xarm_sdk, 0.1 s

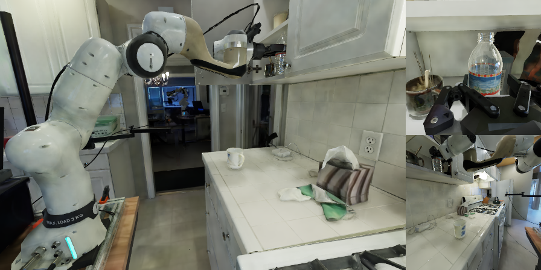R 877 217 585, 99 -12 -1, -12 -99 -2, 82. Camera 286 -521 382, 23 95 -22, 97 -24 -4
arm.set_servo_cartesian([877.5, 216.9, 584.5, -117.0, -88.6, -69.6])
arm.set_gripper_position(785)

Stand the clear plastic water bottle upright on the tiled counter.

arm.set_servo_cartesian([889.0, 223.5, 586.4, -211.1, -89.7, 24.9])
arm.set_gripper_position(782)
